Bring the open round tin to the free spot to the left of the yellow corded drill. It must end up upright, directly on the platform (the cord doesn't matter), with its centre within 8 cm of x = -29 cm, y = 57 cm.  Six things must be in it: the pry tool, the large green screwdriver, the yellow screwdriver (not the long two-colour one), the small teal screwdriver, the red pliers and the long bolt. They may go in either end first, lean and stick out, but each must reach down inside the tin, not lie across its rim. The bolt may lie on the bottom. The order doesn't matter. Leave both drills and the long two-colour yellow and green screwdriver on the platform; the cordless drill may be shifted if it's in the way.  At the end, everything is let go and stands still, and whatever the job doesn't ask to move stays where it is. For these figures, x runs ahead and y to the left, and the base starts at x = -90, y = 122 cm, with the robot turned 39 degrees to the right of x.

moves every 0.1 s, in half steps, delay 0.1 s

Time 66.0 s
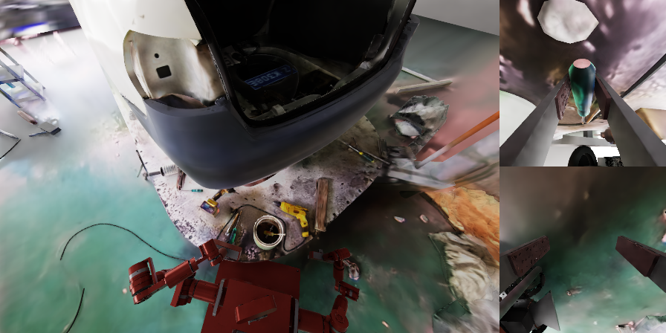C557 R627856278498600503598502481094e649828236 L476773293509593537404499527029e407690239 E528524

L498474501498496491490e468506518
L498476501495496488490
L496474501492494483490
L494474500491492481490
L494474500491492481490
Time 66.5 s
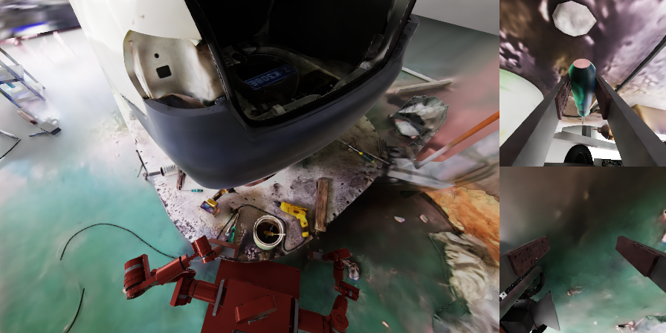C557 R627856278498600503598502481094e649828236 L476766293518593533403510523029e399691242 E528524

L498484499495496488490
L500496500
hold
hold
hold
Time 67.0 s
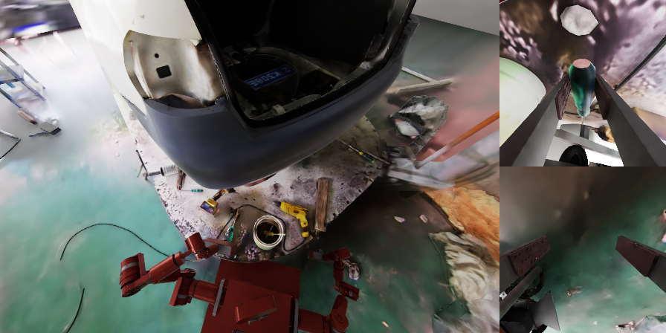C557 R627856278498600503598502481094e649828236 L475763293524592531404518520029e394693243 E528524

hold
L504494501500498500490e506498500
L518482501495490495490e515496498
L535466502491480487490e524492496
L551450504487472480490e534490497
L566434502484466475490e545488496
L577422501481462472490e553488496
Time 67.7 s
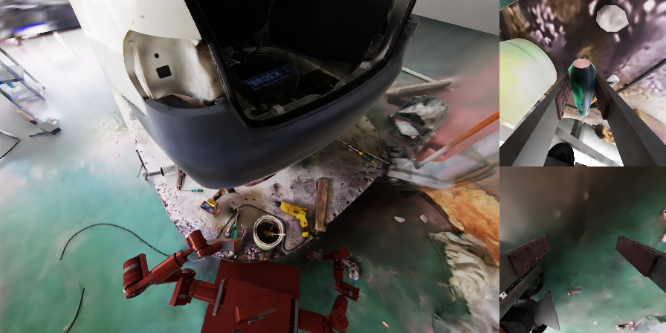C557 R627856278498600503598502481094e649828236 L484754293530591529405531502029e400691242 E528524

L588412498480462469490e561490497
L596404492478462467490e566490496
L601400483478466467490e569494497
L603400475478470467490e569496497
L601402466478474467490e569500497
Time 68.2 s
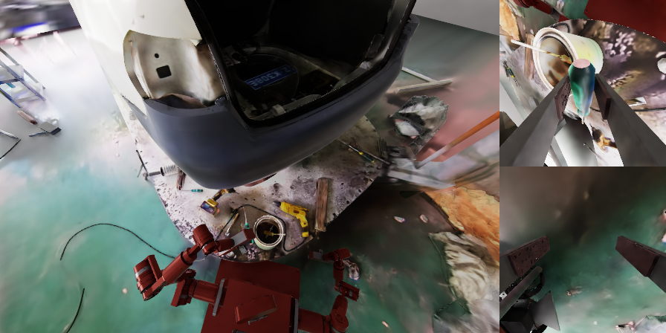C557 R627856278498600503598502481094e649828236 L509728291548584524425554462029e417689242 E528524

L596408456479480471490e567504498
L585422449480486476490e563506499
L578434445483492479490e557508497
L563448447486494484490e547508497
L551460452489496487490e540508499
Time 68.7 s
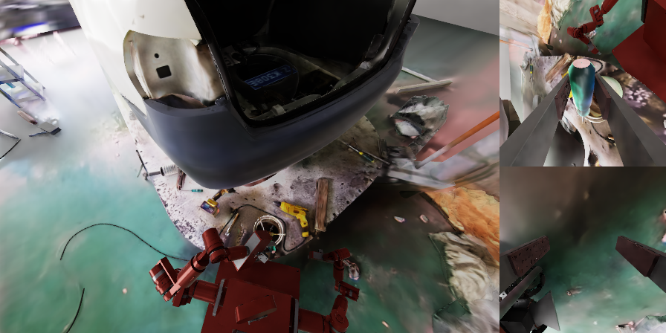C557 R627856278498600503598502481094e649828236 L532706278565574518447561441029e433690241 E528524

L536474462492500491490e527506499
L521486477495500495490e517504499
L509496492e506502500
hold
hold
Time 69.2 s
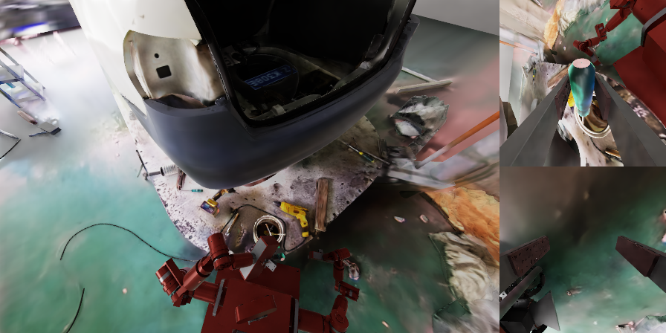C557 R627856278498600503598502481094e649828236 L539701271569571515451561437029e438691241 E528524

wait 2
L500510506493502502490
L501518513489502503490
L499524516487500501490
L500524515487500501490
L498522514487500502490
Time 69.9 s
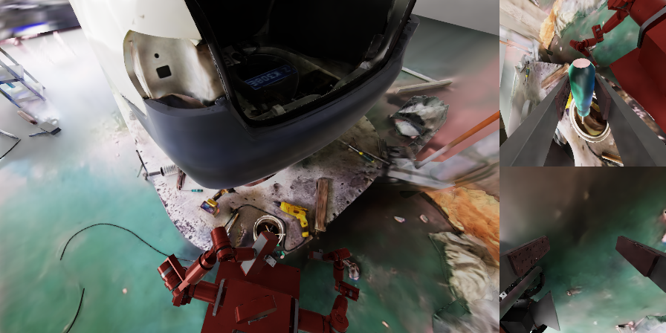C557 R627856278498600503598502481094e649828236 L539705274568573510450555433029e439691245 E528524

L500522515489500503490
L500522515489498501490
L500522515487498501490
L501522513487500501490
L501524513487500501490
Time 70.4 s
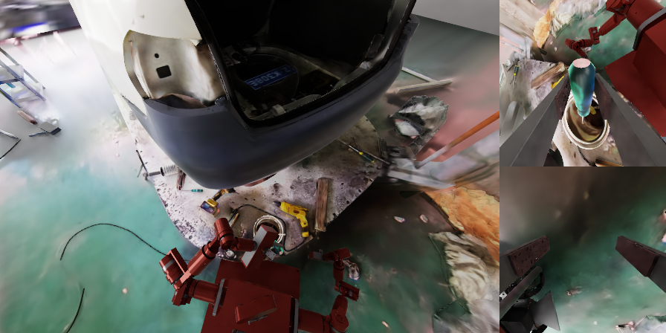C557 R627856278498600503598502481094e649828236 L539711277567575502450547427029e438691250 E528524

L500522515489498501490
L500522515489498501490
L500522515487498501490e493506531
L500522515487498501490e493506533
L500522515489498501490
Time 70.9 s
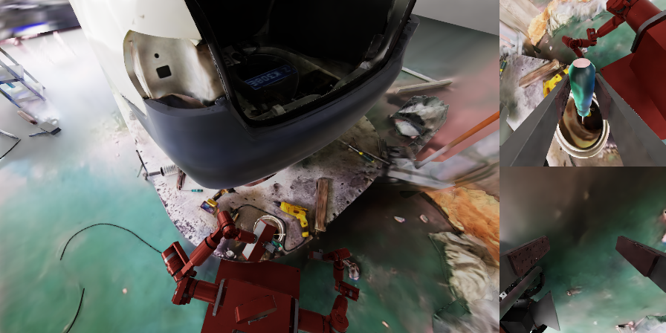C557 R627856278498600503598502481094e649828236 L539717281566575495451538422029e437692255 E528524

L501522513489498501490
L501522513487498501490
L500522515487498501490
L501524513487498501490
L501524513487498501490
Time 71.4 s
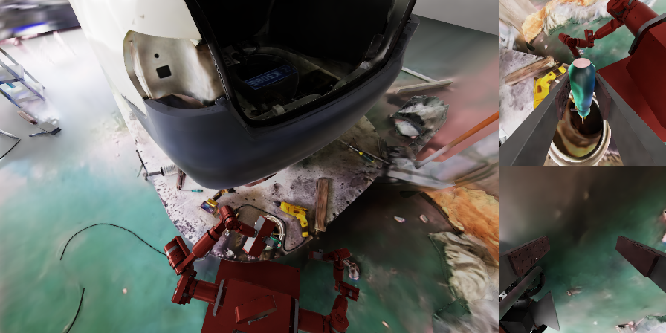C557 R627856278498600503598502481094e649828236 L539723285566574488452529417029e437693261 E528524

L501522513487498501490
L501520511487498501490
L501520511487498501490
L502518509490498499490
L500514506492498500490
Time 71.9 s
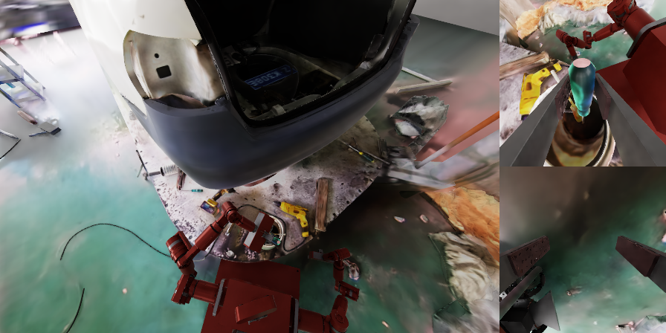C557 R627856278498600503598502481094e649828236 L539729288566573481454519414029e436695266 E528524

L501510504494498500490
L501506502496500501515
L499502502498500499515
L500500500500500500510
hold
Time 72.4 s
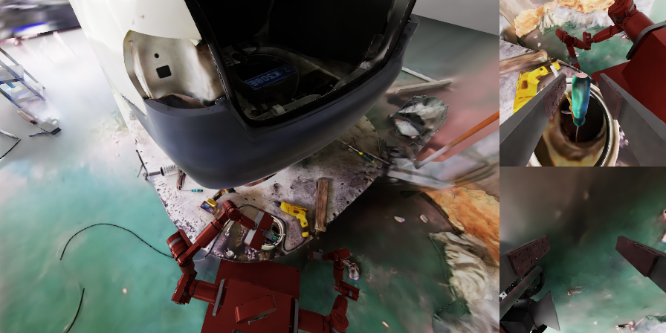C557 R627856278498600503598502481094e649828236 L540730289566572479454516412043e436696268 E528524

hold
hold
L495494503500500500507
L489488503500500500507
L486484504
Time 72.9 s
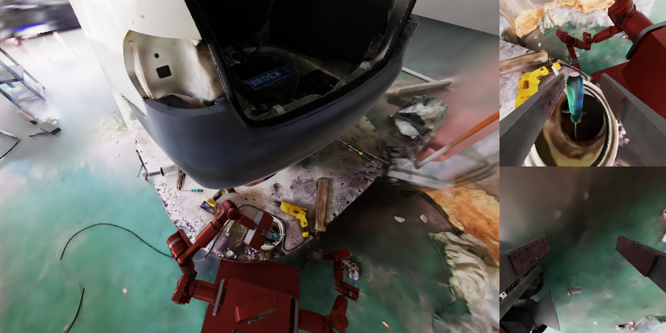C557 R627856278498600503598502481094e649828236 L539729289566572479454516413049e436696268 E528524

L484484506
L482484505502500501500
L484482506504498501500
L484482506506498502500
L482484505506500502500
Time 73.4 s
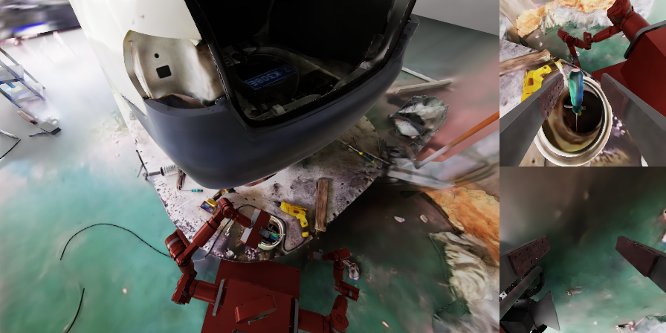C557 R627856278498600503598502481094e649828236 L535725290566573480455517413050e435695268 E528524

L482484505508500502500
L484482506510498503500
L484482506512498503500
L482484505513498504500
L482484505515498506500
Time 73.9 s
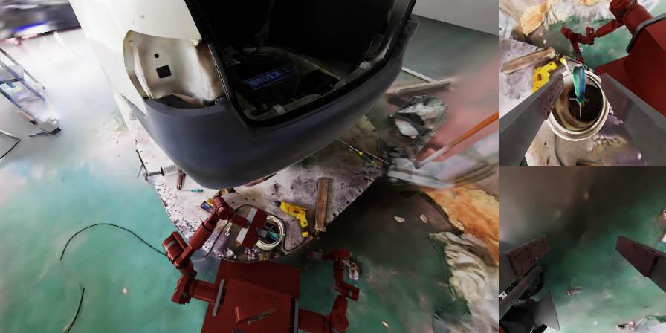C557 R627856278498600503598502481094e649828236 L530720292564576487455523414050e434694265 E528524

L482484505517498507500
L482486505517498507500
L482484505519498505500
L484484506519496507500
L482482505519496507500
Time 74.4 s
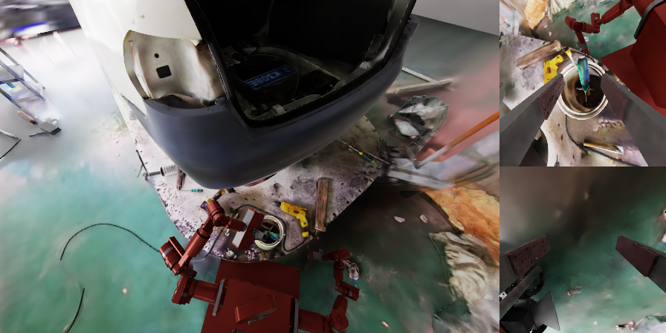C557 R627856278498600503598502481094e649828236 L525715294560580501456534417050e434692260 E528524

L489492503511498505500
hold
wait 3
L499500502e498500499
L494506507504504501500e494498498
L488514511507508504500e488498497
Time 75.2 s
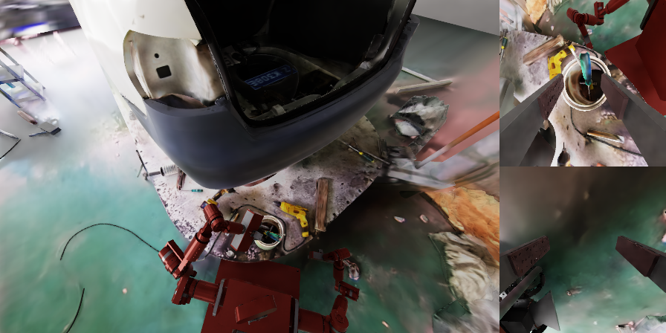C557 R627856278498600503598502481094e649828236 L523714294557582507455539419050e435692257 E528524

L481518517511510505500e486498498
L475524522512512508500e480496496
L468530526516516511500e478496496
L463538527518520511500e474496495
L459542528520522512500e471496494
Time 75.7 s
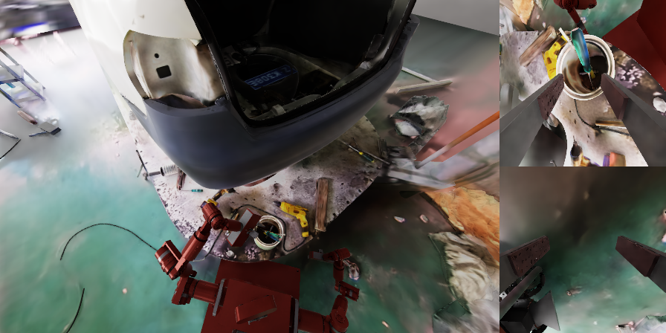C557 R627856278498600503598502481094e649828236 L517722300552585510442544431050e431691257 E528524

L453546526520526516500e471496494
L449548525520530518500e470496496
L446554522522532519500e466496495
L443556519522534519500e465496492
L441556517521538521500e465498492
